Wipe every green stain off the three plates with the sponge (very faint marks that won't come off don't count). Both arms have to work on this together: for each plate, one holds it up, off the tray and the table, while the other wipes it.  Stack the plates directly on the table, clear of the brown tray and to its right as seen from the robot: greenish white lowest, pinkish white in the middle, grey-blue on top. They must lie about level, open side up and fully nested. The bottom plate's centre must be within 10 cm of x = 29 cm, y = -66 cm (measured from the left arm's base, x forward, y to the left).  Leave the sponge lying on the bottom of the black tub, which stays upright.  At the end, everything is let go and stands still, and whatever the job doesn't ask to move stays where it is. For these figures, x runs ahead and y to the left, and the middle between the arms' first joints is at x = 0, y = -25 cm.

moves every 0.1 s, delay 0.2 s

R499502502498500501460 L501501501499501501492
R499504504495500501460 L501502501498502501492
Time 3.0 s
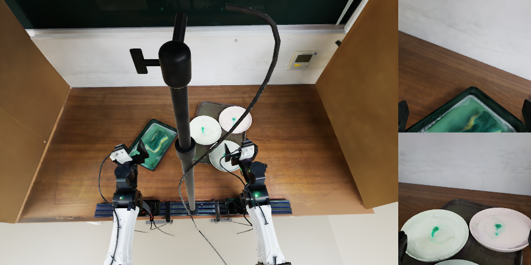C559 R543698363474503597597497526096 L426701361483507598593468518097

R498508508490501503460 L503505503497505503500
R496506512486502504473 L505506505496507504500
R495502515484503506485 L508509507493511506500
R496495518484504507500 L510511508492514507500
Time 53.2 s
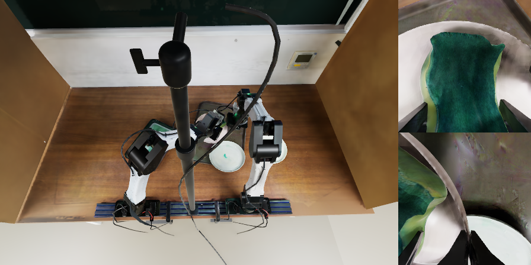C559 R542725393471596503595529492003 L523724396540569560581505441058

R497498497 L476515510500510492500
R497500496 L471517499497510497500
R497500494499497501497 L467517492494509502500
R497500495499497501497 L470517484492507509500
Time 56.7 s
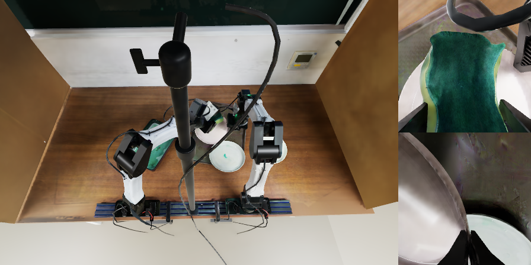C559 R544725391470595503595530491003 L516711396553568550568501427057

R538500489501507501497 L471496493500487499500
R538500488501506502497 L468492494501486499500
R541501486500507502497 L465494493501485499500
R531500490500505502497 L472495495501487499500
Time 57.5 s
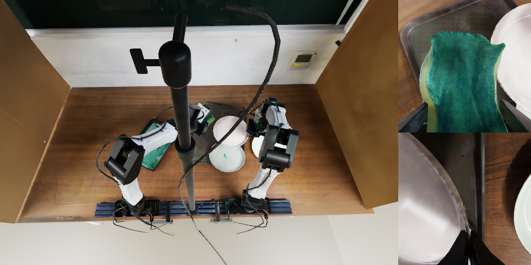C559 R567726383471595508592530477003 L505711394542569559580502440057

R528501488500505503497 L473497494501488499500
R530501486500505503497 L474498494500489500500
R537501483500507503497 L472499493500488500500
R528501487500505503497 L475499494500490500500
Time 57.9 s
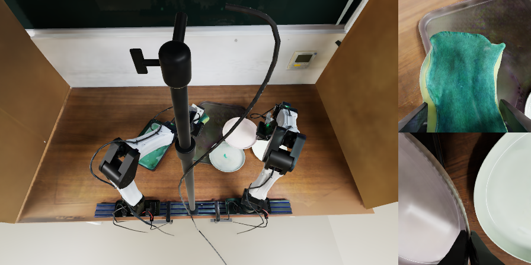C559 R580727379472595512590531469003 L499710393536568564586502450057

R527502487500505503497 L478501493499491500500
R530503486499505504497 L481502493499493500500
R538504485499507504497 L481502492499493500500
R530504491500506503497 L483502493499494500500
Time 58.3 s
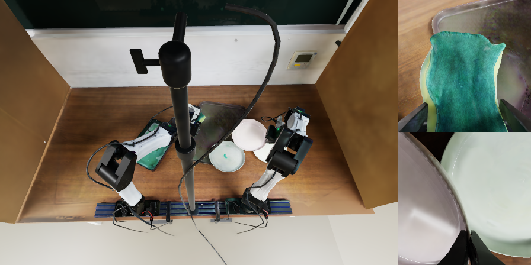C559 R590727374472595514588531463003 L495710393532567567590501455057

R531507494500505503497 L485502493499495500500
R535510493500504503497 L487502493499496501500
R540513491500505503497 L487503493499496501500
R537517491500504503497 L488502493499497501500
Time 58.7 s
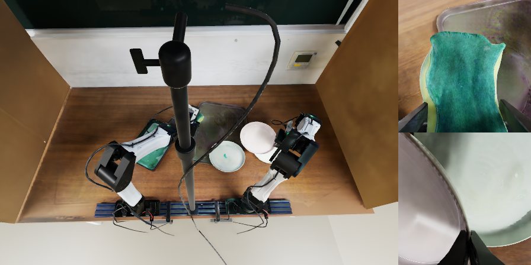C559 R599727369473595516585531458003 L494709393531567567590501457057

R529519494500502503497 L488502493499497500500
R524519496 L491501495
R521518498 L494501498
R518516500 L497502499
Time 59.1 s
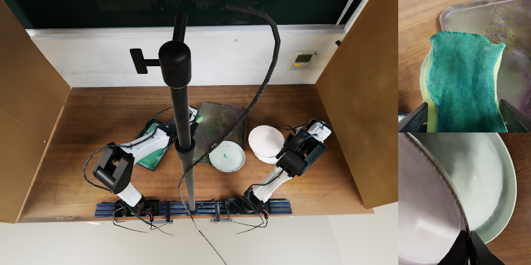C559 R609732364471594516582533454003 L492710392529568568591501459057

R515515501 L498502499
R512515501
R511515501
R510515500
